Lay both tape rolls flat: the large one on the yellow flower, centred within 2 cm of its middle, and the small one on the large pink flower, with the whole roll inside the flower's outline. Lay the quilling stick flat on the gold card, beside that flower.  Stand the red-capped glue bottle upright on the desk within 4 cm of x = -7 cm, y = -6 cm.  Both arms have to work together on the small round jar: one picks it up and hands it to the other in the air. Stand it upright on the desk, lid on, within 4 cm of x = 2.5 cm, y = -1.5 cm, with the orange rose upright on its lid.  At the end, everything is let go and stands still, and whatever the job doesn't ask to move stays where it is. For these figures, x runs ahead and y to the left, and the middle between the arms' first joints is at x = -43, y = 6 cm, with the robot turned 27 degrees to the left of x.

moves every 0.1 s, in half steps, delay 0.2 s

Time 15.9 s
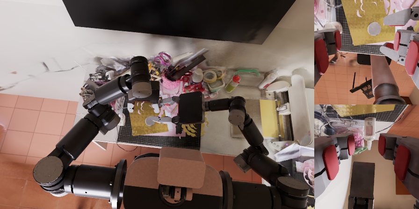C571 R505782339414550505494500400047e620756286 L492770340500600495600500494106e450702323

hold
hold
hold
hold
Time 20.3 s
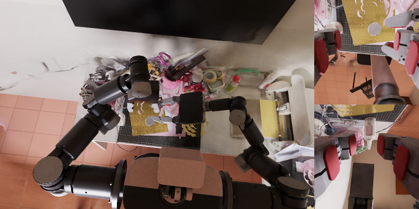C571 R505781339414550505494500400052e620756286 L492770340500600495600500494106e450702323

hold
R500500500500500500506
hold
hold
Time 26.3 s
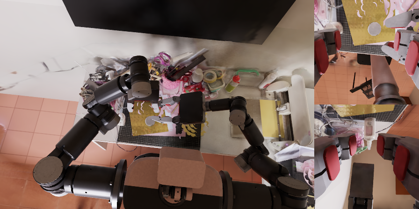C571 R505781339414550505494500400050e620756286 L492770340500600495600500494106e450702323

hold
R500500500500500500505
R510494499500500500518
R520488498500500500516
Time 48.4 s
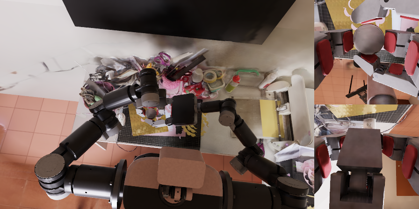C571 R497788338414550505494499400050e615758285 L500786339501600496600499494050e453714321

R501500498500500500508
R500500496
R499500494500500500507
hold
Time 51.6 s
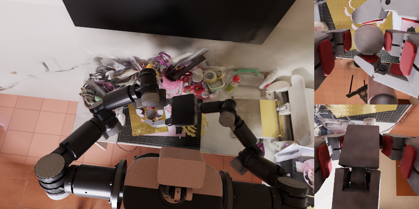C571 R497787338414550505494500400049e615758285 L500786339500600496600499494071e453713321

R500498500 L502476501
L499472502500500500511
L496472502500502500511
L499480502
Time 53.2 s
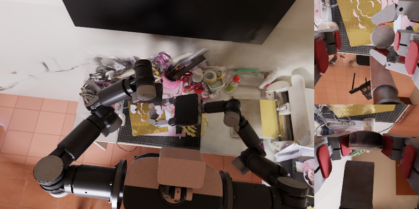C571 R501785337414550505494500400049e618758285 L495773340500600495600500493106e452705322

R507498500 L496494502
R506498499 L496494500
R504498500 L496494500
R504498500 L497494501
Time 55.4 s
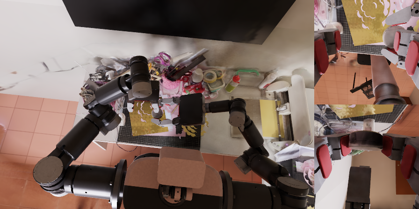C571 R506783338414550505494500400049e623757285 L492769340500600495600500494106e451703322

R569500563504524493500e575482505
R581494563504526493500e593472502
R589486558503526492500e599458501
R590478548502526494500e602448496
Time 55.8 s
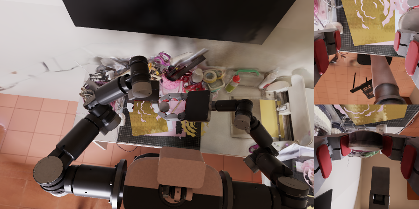C571 R518782349418554520478502403049e635753286 L492769340500600495600500494106e451703322

R584474532501524498500e603444487
R576472518499520502500e594440482
R565474506496518502500e579440479
R553476498493514503500e565444480
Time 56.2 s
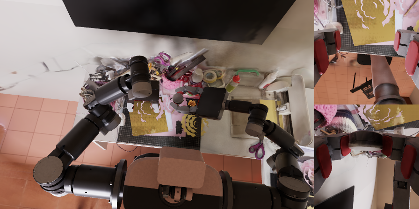C571 R535776357423554534460501408049e655743284 L492769340500600495600500494106e451703322

R538482493496510502500e547456482
R522490495497506501500e526474488
R509498496e510490495
hold
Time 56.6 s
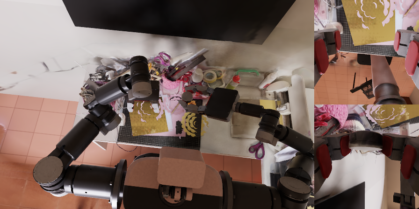C571 R543772356425554538453497412049e665734281 L492769340500600495600500494106e451703322

hold
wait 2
R506502506501504503500e504504493
R523504524498512506500e513510480
R548512540496520510500e521514463
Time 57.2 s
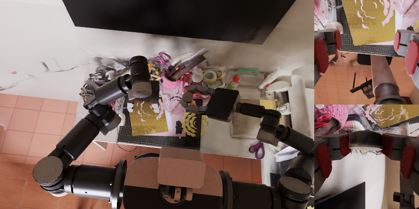C571 R544772357425553539452497412049e667734279 L492769340500600495600500494106e451703322

R569516551498528515500e531514447
R587524550497532517500e537512434
R597532538498530515500e539504427
R595532518499524513500e540494426
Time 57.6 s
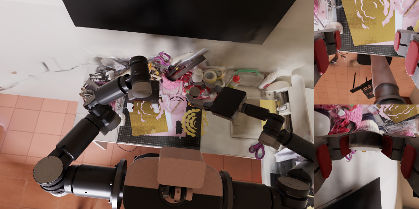C571 R557774367429546553437490423049e672735269 L492769340500600495600500494106e451703322

R582536490499516509500e538482429
R557534465497508508500e533472436
R529536440496500507500e529464447
R504532422494492506500e523462460
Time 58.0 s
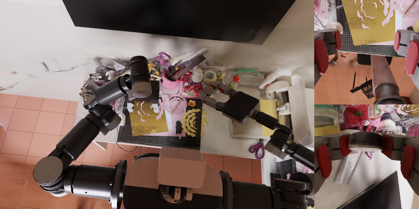C571 R574779367432540561429484432049e680732256 L492769340500600495600500494106e451703322

R485534408492484502500e517460473
R478528411491484504500e513466482
R477522424493486503500e509474489
R485516453494490501500e505486496
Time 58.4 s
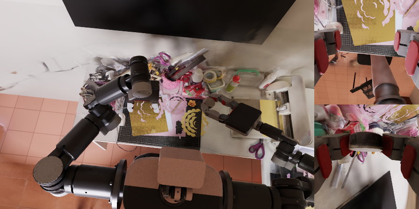C571 R572784349425540553436478427049e684726249 L492769340500600495600500494106e451703322

R493506481e502494501
R499502497
R500500500
hold
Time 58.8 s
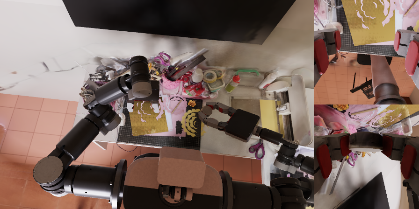C571 R569785343422540549439475424049e684724247 L492769340500600495600500494106e451703322

hold
R498500499e499508494
R489502495505502503500e494532484
R482508495511502505500e485562464
R480512494512506507500e473582445
R496520500515514502500e459594422
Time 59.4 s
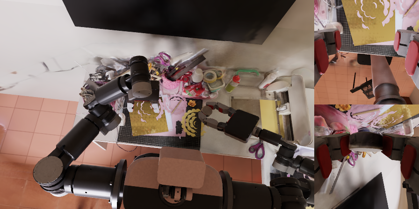C571 R567786342422537551439477424049e682730242 L492769340500600495600500494106e451703322

R513530501513522501500e444592401
R539546501512528496500e431580385
R565562498507532488500e422560377
R585576490502536482500e416538378
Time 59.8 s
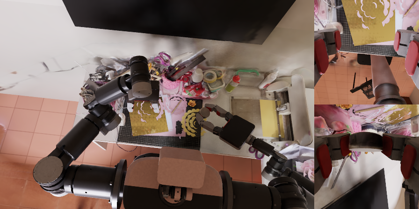C571 R569792343430530565429486431049e672747225 L492769340500600495600500494106e451703322

R595584477498534480500e415518384
R591580468494530480500e422502403
R576566465493524481500e439494428
R547542475496514488500e461494457
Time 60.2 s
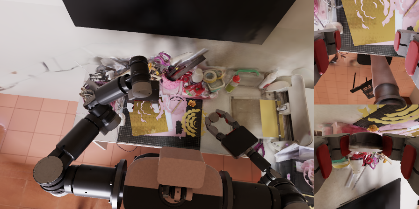C571 R588808339452539579414498449049e656754204 L492769340500600495600500494106e451703322

R519520488498506496500e485496483
R505506496
hold
hold
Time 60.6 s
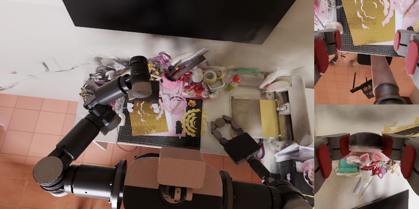C571 R594813336460543581411502455049e650753196 L492769340500600495600500494106e451703322

hold
R499504497
hold
hold
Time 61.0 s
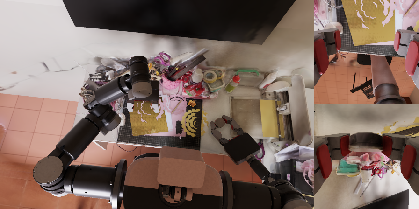C571 R594813336460543581411502455049e650753196 L492769340500600495600500494106e451703322

hold
R500510500
R500520500
R500524500
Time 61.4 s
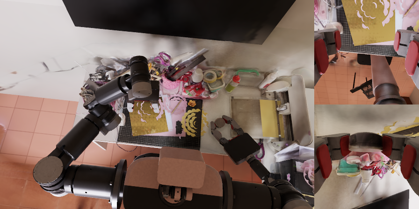C571 R594814336460543581411501455049e649754196 L492769340500600495600500494106e451703322

R502524501
R502514501
R500508500
R500510500
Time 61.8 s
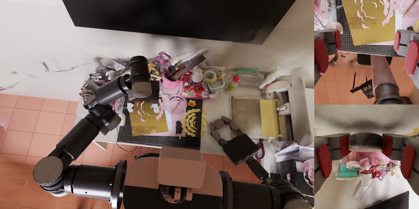C571 R594818336460543581411501455049e646755196 L492769340500600495600500494106e451703322

R500506500500500500507
R500504500500498500507
R500502500500498500506
R500500500501500498505
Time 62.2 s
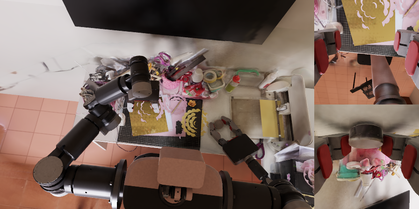C571 R594819336459542581411500455052e645756196 L492769340500600495600500494106e451703322

R500502500499500497510
R500500500498500499508
R500498500500500500518
R499498497500500500516e492500497
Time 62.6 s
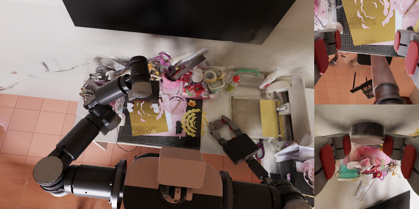C571 R594818337460542581411501455064e645756196 L492769340500600495600500494106e451703322

R501494498501500498521
R502490501501498498516
R498484499500500500519
R498480499501500498513
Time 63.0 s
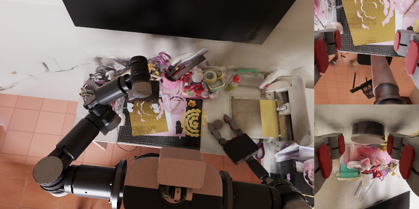C571 R594818336459543581411501455093e646755196 L492769340500600495600500494106e451703322

R498476499500500500505
R500476500
R498480499
R498482499
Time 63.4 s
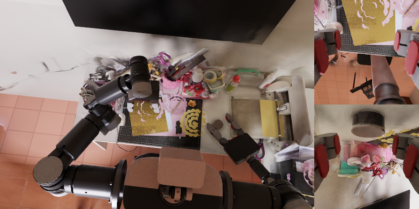C571 R594813336460543581411501455106e649753196 L492769340500600495600500494106e451703322

R498490499
hold
hold
hold
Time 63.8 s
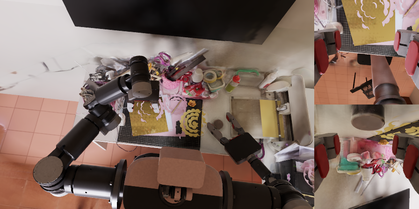C571 R594811336460543581411501455106e652752196 L492769340500600495600500494106e450703322

L495506497496496500500e496504502
L480518487486490500500e484508506
L460530473471480501500e468512513
L448536458458470499500e453516518
L446534442448460496500e441520519
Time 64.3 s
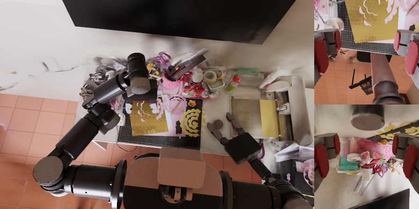C571 R594811336460543581411501455106e652752196 L487773337500599485600500501106e446704324

L455526433440454490500e429526519
L467510432434448484500e422526515
L485488438433442479500e415526510
L502468456436440474500e411526505
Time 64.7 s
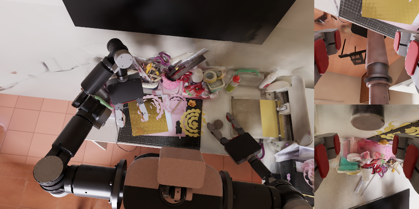C571 R594811336460543581411501455106e652752196 L478778324518583447594501534106e433708327

L513450480440440471500e416522499
L516438505444440469500e422516493
L515434528451442469500e430514491
L509438546459446472500e439514488
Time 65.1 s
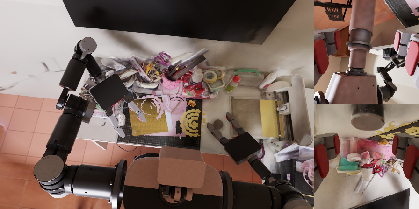C571 R594811336460543581411501455106e652752196 L480768318560545434572507569106e416712328

L504444550469454474500e451512488
L497458543478466482500e464506489
L497470527487482487500e477510492
L500486512495494492500e488510497
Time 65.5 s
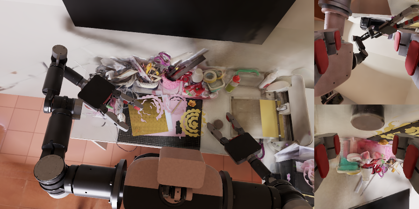C571 R594811336460543581411501455106e652752196 L481757328585518451547516587106e405714326

L496506500
L498504499e506490502
Le508488503
Le508486503
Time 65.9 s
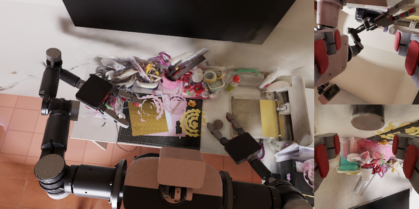C571 R594811336460543581411501455106e652752196 L481755329587514453545516588106e402716325

Le508486503
L502498501497498501500e507484504
L508494503491496499500e507486504
L512490503485492498500e508494503
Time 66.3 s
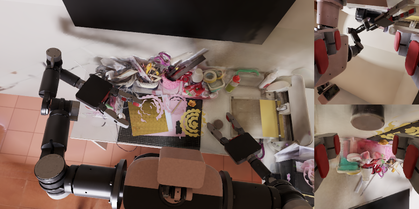C571 R594811336460543581411501455106e652752196 L481755329587513453544517588106e403716325

L516490505476488497500e511496502
L524480511468484491500e507502500
L527478513460482492500e507506500
L529480514455480493500e509504501
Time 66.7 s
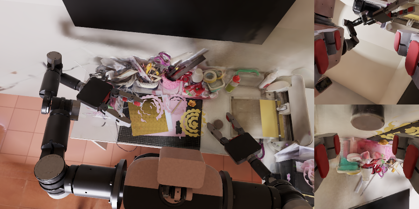C571 R594811336460543581411501455106e652752196 L485752330591503460538530588106e404715325

L530476516450480490500e509504501
L529478518445480489500e510510499
L529484518443480490500e512508500
L529486518441482489500e512508500
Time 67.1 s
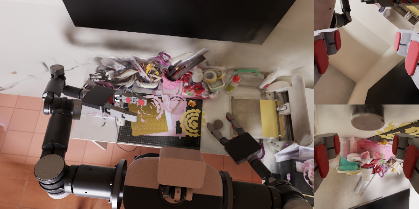C571 R594811336460543581411501455106e652752196 L491748333596485476529559575106e406716325

L527490517438482489500e512508500
L526494514438484489500e512506500
L526496512438486489500e512506500
L522500509440488490500e512506500
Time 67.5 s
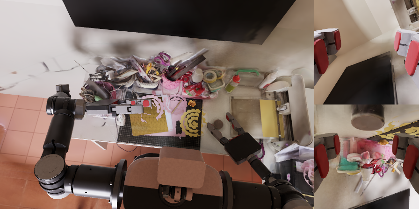C571 R594811336460543581411501455106e652752196 L497745337596471498527585545106e408718326

L520502506443490492500e512506500
L519506503448492493500e510504499
L517506499453494492500e507506500
L514506497461494494500e507506500
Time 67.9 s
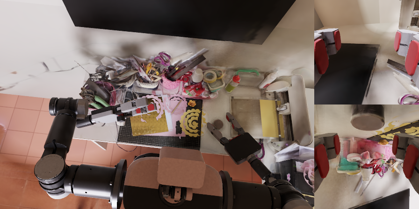C571 R594811336460543581411501455106e652752196 L502745337593468519531595508106e411719325

L512508496469496497500e507502500
L509508496476498497500e504502500
L504506500487498499500e503502499
L501506503e500498500
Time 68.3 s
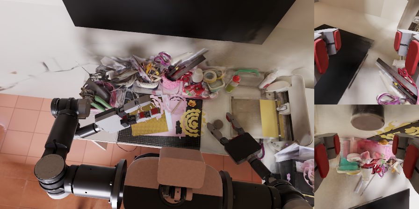C571 R594811336460543581411501455106e652752196 L505745336591469528535593487106e412720325

L499506502
L498504503
L498504503
L498504503
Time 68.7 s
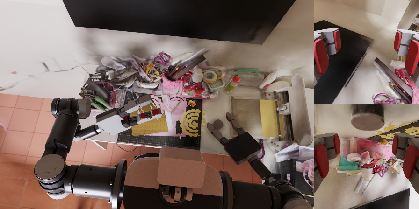C571 R594811336460543581411501455106e652752196 L505745336591470529536592484106e413722325

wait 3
L507508507496498500500e503506499
L530528524483494497500e515524495
L557550548466488490500e531548489
L579574566450484485500e545568481
L587596576436478478500e555580469
L586616578423472475500e561588456
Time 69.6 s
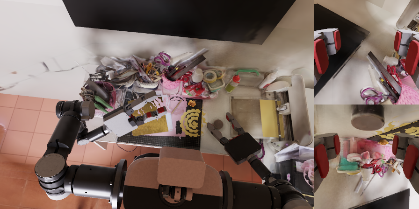C571 R594811336460543581411501455106e652752196 L516756346586474543542584467106e418730322

L577636565414468472500e564584448
L564650545410466469500e565578439
L553656517412468468500e558566438
L541644495421472471500e549550441
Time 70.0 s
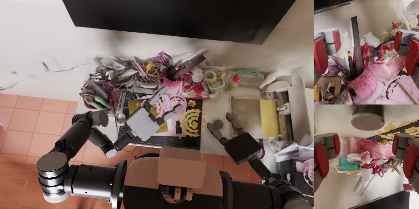C571 R594811336460543581411501455106e652752196 L532785361569495572567542439106e430745313

L531614482438478478500e536534454
L518568483462486485500e523520472
L505526492486494496500e509508489
L500504500
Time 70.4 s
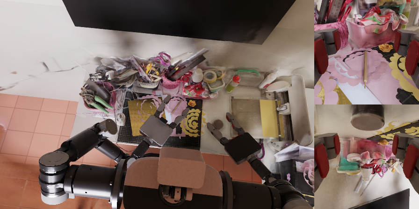C571 R594811336460543581411501455106e652752196 L539808358558520579580501440106e438754304

hold
hold
hold
L495508504500500500479
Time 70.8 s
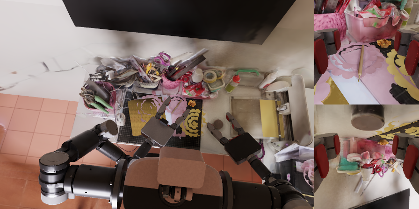C571 R594811336460543581411501455106e652752196 L539809358558521579581500441106e439755303

L492516509500500500479
L494520510500500500484
L497520508500500500478
L500520507500500500483e492514486
L500520507500500500479e492516483
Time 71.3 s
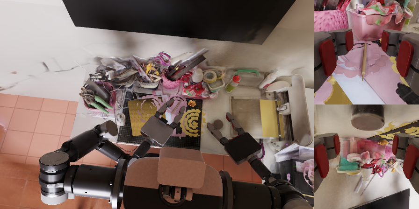C571 R594811336460543581411501455106e652752196 L538812360557520579581500442065e439756302

L497522508500498500489
L501522506500500500485
L502516504500500500496
L502508501
